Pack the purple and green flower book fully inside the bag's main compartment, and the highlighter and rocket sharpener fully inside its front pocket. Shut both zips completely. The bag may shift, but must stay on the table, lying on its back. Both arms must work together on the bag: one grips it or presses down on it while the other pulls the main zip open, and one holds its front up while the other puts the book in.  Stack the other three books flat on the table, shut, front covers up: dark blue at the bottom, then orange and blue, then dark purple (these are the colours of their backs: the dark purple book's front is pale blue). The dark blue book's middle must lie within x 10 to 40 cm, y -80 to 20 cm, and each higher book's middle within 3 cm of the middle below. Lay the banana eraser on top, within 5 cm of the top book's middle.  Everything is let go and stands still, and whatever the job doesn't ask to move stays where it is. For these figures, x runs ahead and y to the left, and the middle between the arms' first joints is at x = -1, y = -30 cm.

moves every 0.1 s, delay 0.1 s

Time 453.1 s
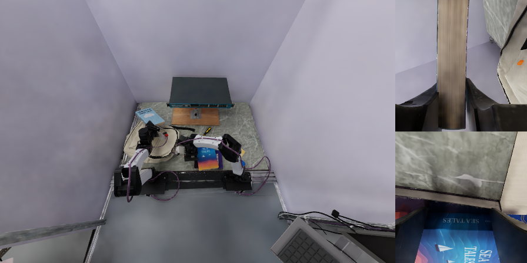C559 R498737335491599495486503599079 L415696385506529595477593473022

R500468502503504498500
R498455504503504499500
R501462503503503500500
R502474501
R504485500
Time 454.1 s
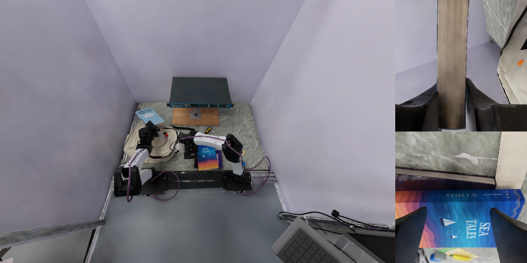C559 R499727336494600497491502600079 L415696385506529595477593473022

R497495502
R498498501
hold
hold
hold
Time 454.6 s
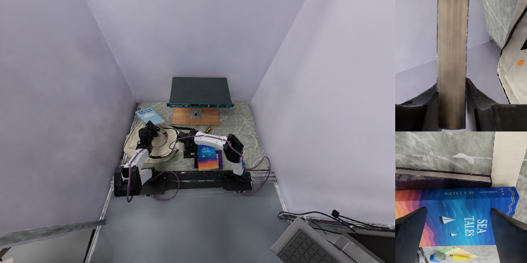C559 R498725337492600499491501600079 L415696385506529595477593473022

R501502508500507501481
R501502516500515502481
R501502523501522502486
R500502529501527503500
R498504531501528504500
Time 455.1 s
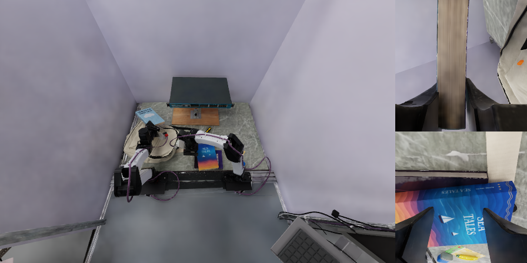C559 R499724340491600500504500600061 L415696385506529595477593473022

R498508530501528503500
R498512529500528503500
R498514529500528502500
R498516530500528502500
R498516530500529502500
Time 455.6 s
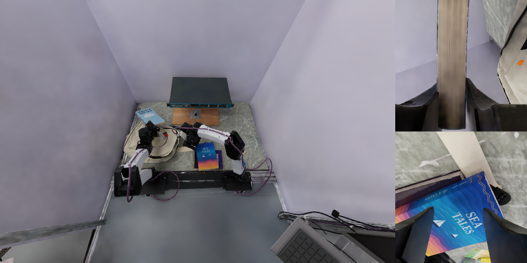C559 R500722350486599506536499593061 L415696385506529595477593473022

R497524526500525501500
R497531523500521501500
R497540516500513500500
R498546510500508500500
R501541505499504499500
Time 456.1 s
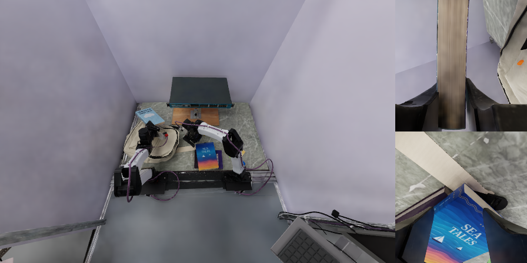C559 R499726357485598511558500581061 L415696385506529595477593473022

R503534503499503498500
R506525501499502498500
R510521498
R515521494498501497500
R517516493
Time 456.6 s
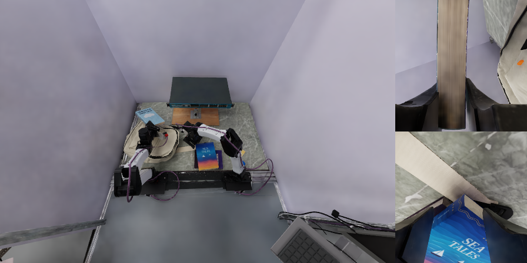C559 R499732356486598511560500580061 L415696385506529595477593473022

R516510494
R517506491
R519506488
R520507487
R517507489
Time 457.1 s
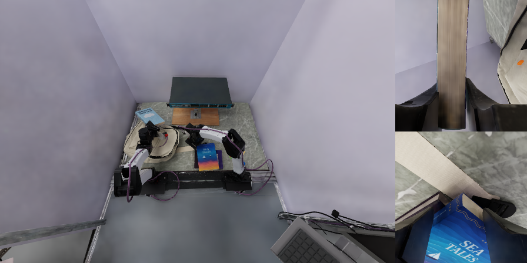C559 R503734355485598512560499580061 L415696385506529595477593473022

R514507492498501498500
R511508494498501498500
R510508495498501498500
R505498499498501497500
R501488502497501497500
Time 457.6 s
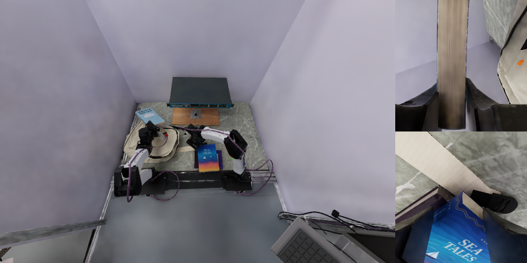C559 R504734353484598513560499580061 L415696385506529595477593473022

R505470502498502497484
R508456502498504498484
R524464501499510499489
R539473500501515500500
R542484500501516500500
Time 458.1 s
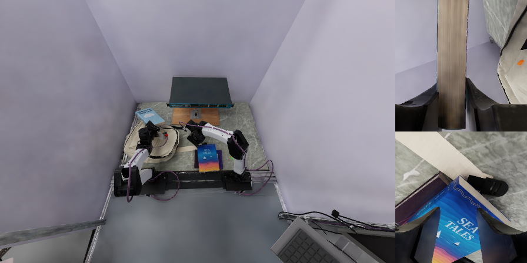C559 R506722354486598512564500577046 L415696385506529595477593473022

R546494499501518500500
R545501500501518499500
R540505500501517499500
R540502503503518500500
R539499505504518502500
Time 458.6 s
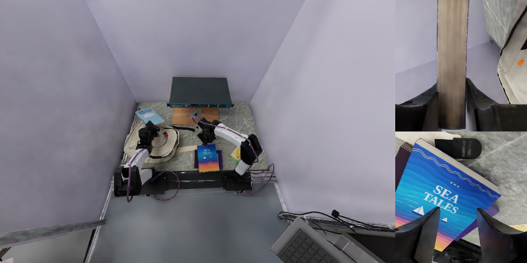C559 R524718353488598517579499561046 L415696385506529595477593473022

R536501505504517501500
R538501505504518501500
R538502505504518501500
R535505504503516501500
R539505503504518501500
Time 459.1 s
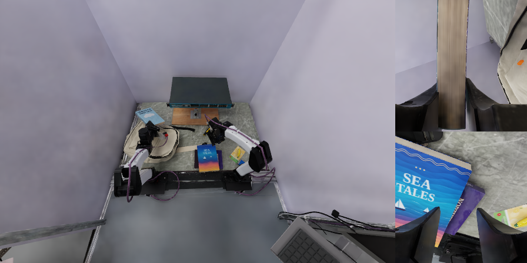C559 R539715353490597523591499541046 L415696385506529595477593473022

R539506502504518500500
R535507501503516500500
R537508500503517500500
R538510498503518500500
R535511497502516499500
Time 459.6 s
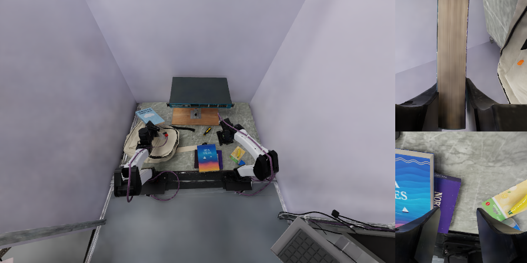C559 R554715352494596528598500520046 L415696385506529595477593473022

R536512496503517499500
R537513496503517499500
R533515495502515499500
R536514495503516498500
R533514496503515498500
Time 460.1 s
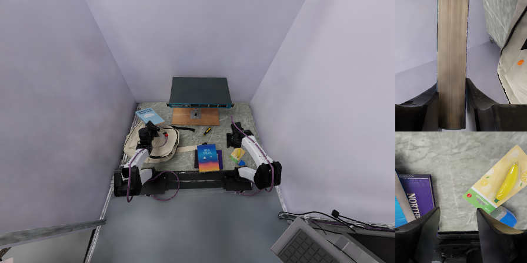C559 R568718348501595531600500497046 L415696385506529595477593473022

R533515495502515498500
R524512499502510498500
R519511501502507498500
R517510501501506499500
R518510500501506499500
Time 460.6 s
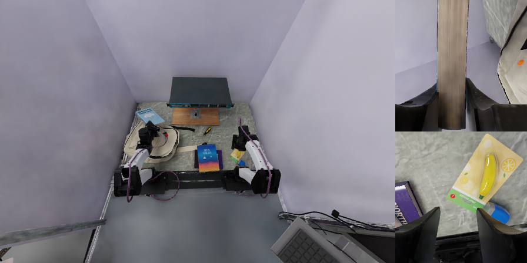C559 R578720345507594533598500480046 L415696385506529595477593473022

R517510500501505499500
R513510501501503499500
R511509501
R510508502500501499500
R510509502500501499500
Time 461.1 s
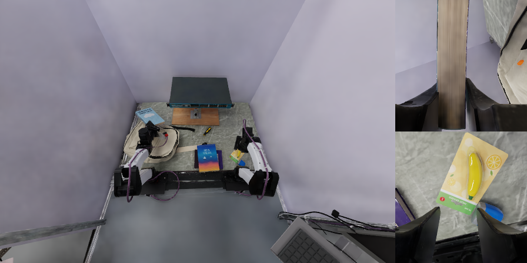C559 R583722344510594533596500470046 L415696385506529595477593473022

R509509501500501499500
R507509501
R504507502
R502506504
R502507504
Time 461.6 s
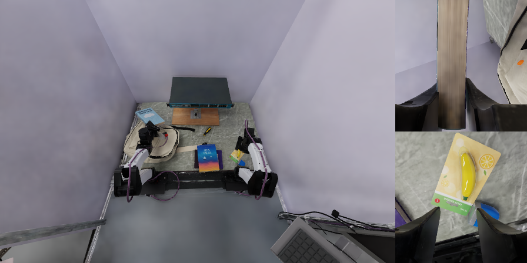C559 R585722343512594533594500467046 L415696385506529595477593473022

R502507504
R502507504
R502506503
R501505502
R500503501
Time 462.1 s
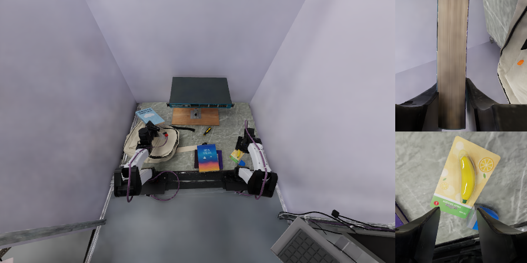C559 R586723344512593534595499469046 L415696385506529595477593473022

R499502500
hold
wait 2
L515500497500502500490
L530500493500504500490
L542500490500506500490
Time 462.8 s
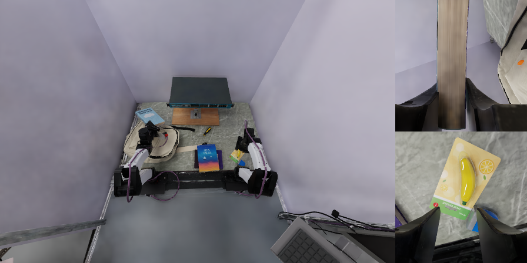C559 R586724344512593534595499469046 L416696385506529596476593473022

L536504490499505499490
L531512488497503499490
L529519487494501499490
L535521485494502500490
L529517487495502500490
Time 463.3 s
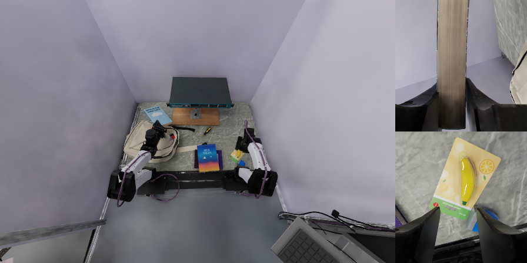C559 R586724344512593534595499469046 L433692383516525596473594480022

L527516487495502500490
L527516487495500500490
L533515485495501500490
L528515488495502500490
L526515489495501501490
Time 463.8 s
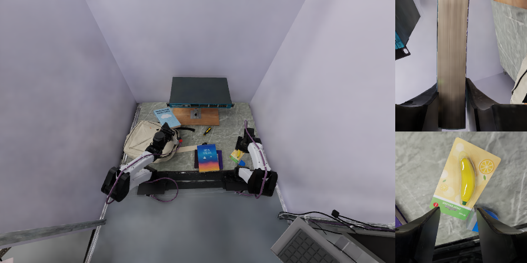C559 R586724344512593534595499469046 L449692378525525594472594483022

L525514489496500502490
L533512487497501502490
L530509489497502501490
L528504489499502499490
L527499488500501498490
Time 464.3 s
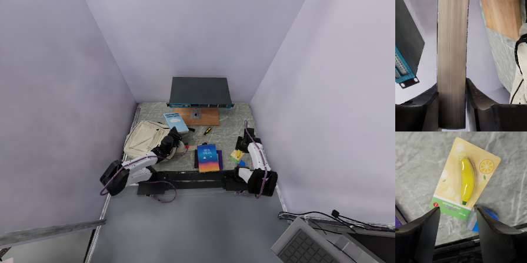C559 R586724344512593534595499469046 L463697373533530590467593481022

L533496485501502498490
L529495488501502498490
L528496486501502498490
L526497484501502498490
L531498480501503498490
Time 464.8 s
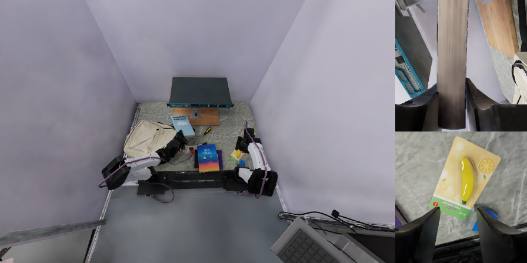C559 R586724344512594533595499469046 L475698366540530587466593484022

L527498483500503498490
L526498482500503498490
L525498481500503498490
L529500476501504499490
L525501480500503499490
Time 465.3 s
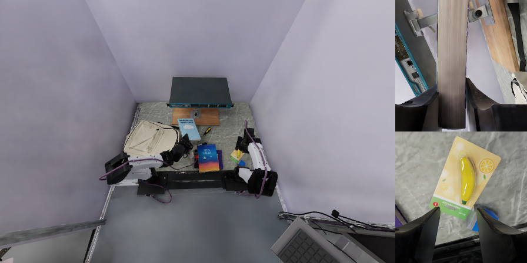C559 R586724344512594533595499469046 L487698358548529583466593488022

L525501480500503499490
L524500480500502499490
L529499476501503499490
L524500479501503499490
L523502478500503499490
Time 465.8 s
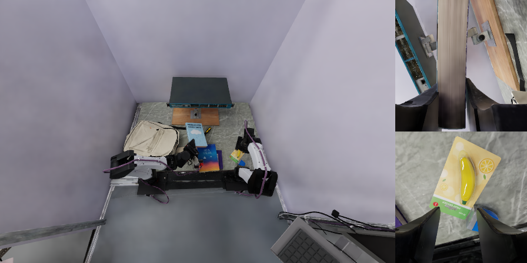C559 R586724344512594533595499469046 L499699348557529577464593492022

L522503477500503499490
L526504473500503500490
L522504477
L519506475500503500490
L516508474500502499490
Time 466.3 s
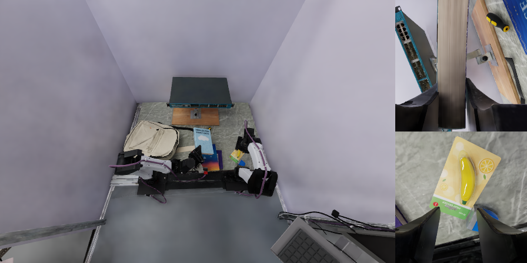C559 R586724344512594533595499469046 L509700337566529570464593496022

L515510473501501500490
L516513467501502500490
L515514465500502500490
L511512469500500499490
L509517472500500499490
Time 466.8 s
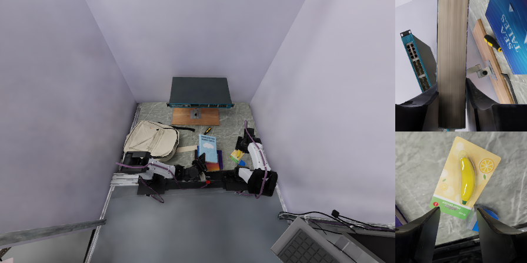C559 R586724344512594533595499469046 L517705324571529564463593499022

L508522474501499499490
R504510502 L503528484
R508521503 L500531491501496500490
R511530506 L496531500501495499490
R513531511503500499500 L493532503501494499490
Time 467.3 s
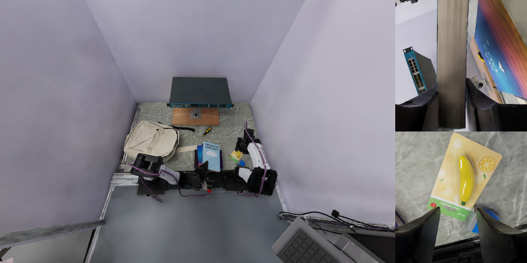C559 R587728342511595530595499467046 L522714314575529560464593501022

R511525515506498499500 L490525504501495500490
R510521517507497498500 L488518504501495502490
R507517517507497498500 L487510505497495503524
R506515516507497498500 L488511506493495506524
R505508514506497498500 L488512507489495508522
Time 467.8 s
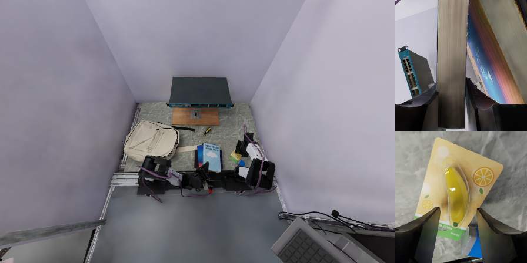C559 R589740342511595528594500466046 L523718314575527561468595498033

R504502513506497498500 L490512507487495510500
R504501511505497498500 L492515506485495511525
R503501508503498498500 L491520505485496513525
R502501507503498498460 L489525504484497515518
R502501506502498499460 L487526504484497516500
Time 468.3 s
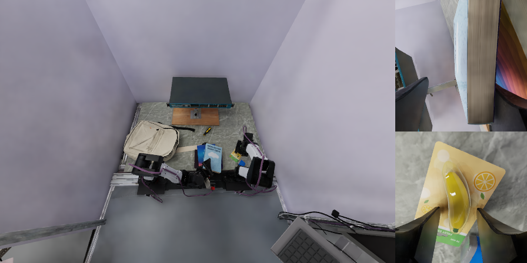C559 R590741344512594532594500466039 L524715317573535559470594483069

R501502504502498500468 L482525501485498515500
R501502503501498500476 L477524499486498514500
R500502503501498500476 L470524496490499514500
R500502502501498500476 L466523495493499513500
R496497506 L463523495496499512500
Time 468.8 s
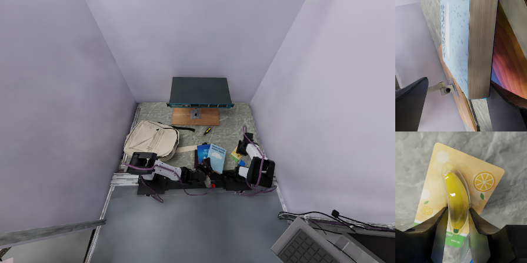C559 R590741345512594533594499467025 L522715317571545554467589469070

R491491510 L458527494498499513500
R490477510 L456532494499499515500
R490462509 L456532494500499516500
R495460507 L461530497500498515500
R496450506502502499490 L459516498501497515500
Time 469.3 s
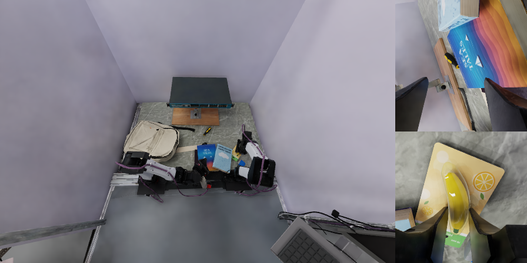C559 R588737347510594532595500470025 L516715315572546552468588466070

R495446502 L457504498501497514500
R493439500 L452490500501496514500
R493435499 L450482503500495513500
R495452496 L447488512497492513500
R497469493 L446495518494489512500
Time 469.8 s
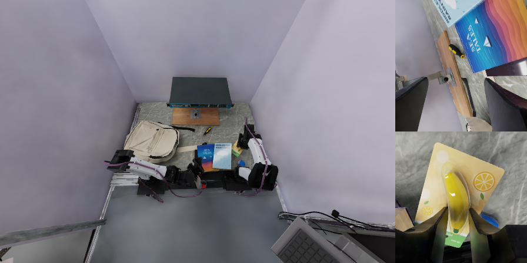C559 R586720350511593534595500470025 L507703313573545551471588463070

R498484491 L446505521492488512500
R499488493 L445511524490487512500
R499487498 L446512524488487511500
R500486500503502499490 L450513521487489510500
R500487502503501499490 L450512520486489508500
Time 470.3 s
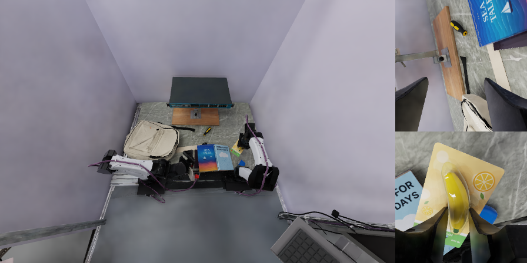C559 R585717348511595531595499469025 L493694322569546557483586451070

R501491502503501499490 L452513518485490508500
R501496501 L455515515485491508500
L466519507487494510500
L471522503487497511500
L474523501488498511500
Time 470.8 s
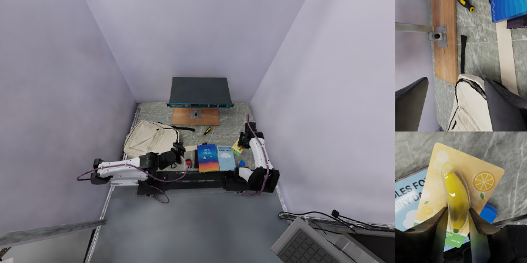C559 R585714348512594533595500468025 L480687331565546560498580441070

L474521502488496511500
L476521500489497510500
L480521498489499510500
L480521498489498510500
L482521497490499510500
